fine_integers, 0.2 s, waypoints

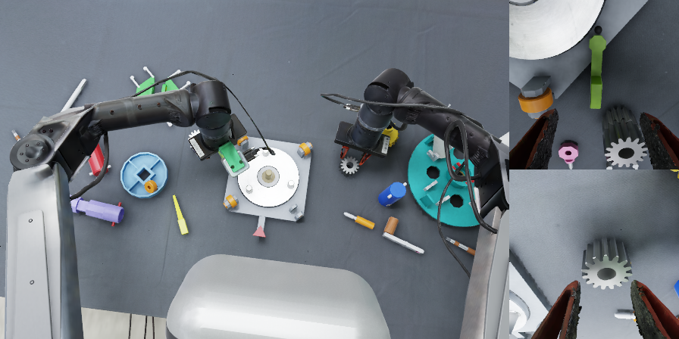R 469 -160 56, -25 6 -97, -22 -98 0, 33. L 459 131 75, -1 1 -100, -62 79 1, 56. Camera 159 23 1027, 26 3 -96, 10 -99 0
46907,-15957,5608,-30655,3378,4056,3347,45882,13062,7456,10241,-29654,-131,5649

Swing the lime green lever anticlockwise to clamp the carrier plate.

46833,-15983,5654,-30690,3474,4025,3472,45852,13032,7055,10194,-29657,-136,1698
